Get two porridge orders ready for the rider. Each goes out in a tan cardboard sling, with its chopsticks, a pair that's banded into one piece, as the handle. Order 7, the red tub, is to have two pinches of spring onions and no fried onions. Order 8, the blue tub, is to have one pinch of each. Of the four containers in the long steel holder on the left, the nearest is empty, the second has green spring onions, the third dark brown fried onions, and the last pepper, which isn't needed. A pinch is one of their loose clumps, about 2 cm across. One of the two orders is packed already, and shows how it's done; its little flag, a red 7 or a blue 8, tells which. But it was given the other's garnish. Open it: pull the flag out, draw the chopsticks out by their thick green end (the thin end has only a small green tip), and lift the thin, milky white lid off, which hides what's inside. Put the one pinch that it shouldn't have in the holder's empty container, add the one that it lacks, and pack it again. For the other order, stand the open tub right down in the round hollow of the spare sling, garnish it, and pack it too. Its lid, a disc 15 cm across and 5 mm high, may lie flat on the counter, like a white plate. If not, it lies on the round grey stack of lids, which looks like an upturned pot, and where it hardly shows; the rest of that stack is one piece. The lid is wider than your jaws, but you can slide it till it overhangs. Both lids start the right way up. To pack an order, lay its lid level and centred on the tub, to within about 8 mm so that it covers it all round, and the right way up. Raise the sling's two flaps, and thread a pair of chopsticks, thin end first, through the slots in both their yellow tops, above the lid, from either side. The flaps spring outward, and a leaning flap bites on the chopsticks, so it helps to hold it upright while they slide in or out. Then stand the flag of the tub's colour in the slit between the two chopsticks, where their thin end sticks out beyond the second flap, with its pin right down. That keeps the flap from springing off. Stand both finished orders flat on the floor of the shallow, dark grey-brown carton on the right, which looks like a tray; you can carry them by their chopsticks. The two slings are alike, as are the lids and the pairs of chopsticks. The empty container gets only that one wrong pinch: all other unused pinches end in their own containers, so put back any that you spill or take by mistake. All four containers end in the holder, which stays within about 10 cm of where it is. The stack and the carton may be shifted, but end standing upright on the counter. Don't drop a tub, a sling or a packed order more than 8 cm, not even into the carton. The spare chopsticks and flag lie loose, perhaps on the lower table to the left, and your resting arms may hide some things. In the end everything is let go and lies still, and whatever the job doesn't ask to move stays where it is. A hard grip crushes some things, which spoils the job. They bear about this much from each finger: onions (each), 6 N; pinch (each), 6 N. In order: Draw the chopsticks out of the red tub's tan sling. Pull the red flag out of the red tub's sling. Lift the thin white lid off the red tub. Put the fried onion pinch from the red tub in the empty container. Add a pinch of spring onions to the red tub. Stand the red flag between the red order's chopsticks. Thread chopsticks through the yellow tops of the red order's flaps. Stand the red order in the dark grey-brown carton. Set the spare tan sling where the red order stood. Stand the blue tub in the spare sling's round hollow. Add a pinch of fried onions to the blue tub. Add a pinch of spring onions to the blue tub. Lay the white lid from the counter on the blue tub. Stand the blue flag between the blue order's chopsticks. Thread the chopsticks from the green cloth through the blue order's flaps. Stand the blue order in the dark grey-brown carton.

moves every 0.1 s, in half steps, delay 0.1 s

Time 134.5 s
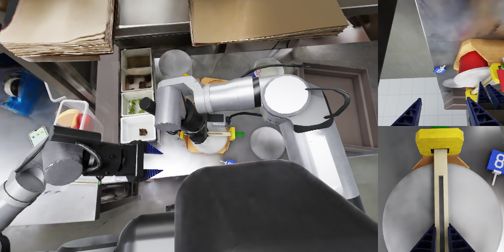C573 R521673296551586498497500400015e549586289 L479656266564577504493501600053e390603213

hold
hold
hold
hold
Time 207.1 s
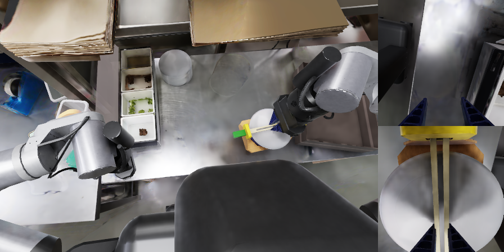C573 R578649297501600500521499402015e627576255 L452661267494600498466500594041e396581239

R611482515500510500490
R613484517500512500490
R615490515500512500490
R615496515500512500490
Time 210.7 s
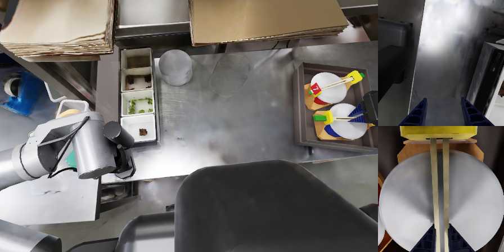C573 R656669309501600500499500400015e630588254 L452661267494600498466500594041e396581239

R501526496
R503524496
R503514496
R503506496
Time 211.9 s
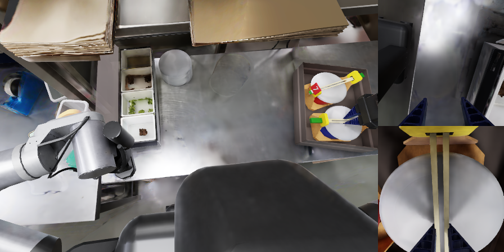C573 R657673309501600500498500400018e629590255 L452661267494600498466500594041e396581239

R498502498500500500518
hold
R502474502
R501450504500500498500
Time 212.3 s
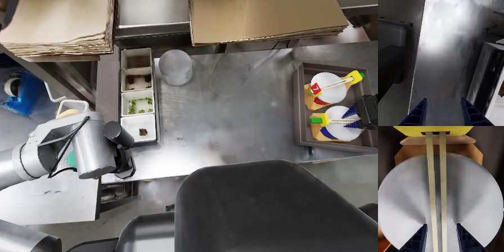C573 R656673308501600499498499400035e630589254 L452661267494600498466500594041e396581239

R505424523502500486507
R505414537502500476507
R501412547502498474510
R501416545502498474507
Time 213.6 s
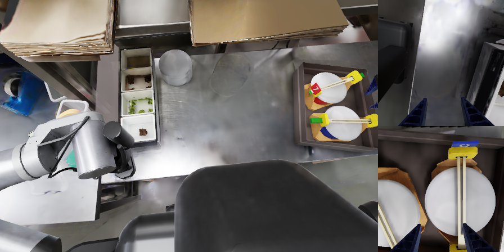C573 R659646319527596499498500400049e626580259 L452661267494600498466500594041e396581239

hold
hold
hold
hold
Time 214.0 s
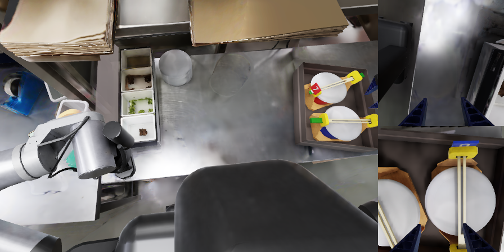C573 R659646319527596499498500400049e626580259 L452661267494600498466500594041e396581239

hold
hold
hold
hold
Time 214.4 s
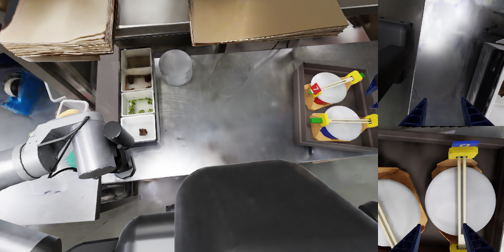C573 R659646319527596499498500400049e626580258 L452661267494600498466500594041e396581239

done
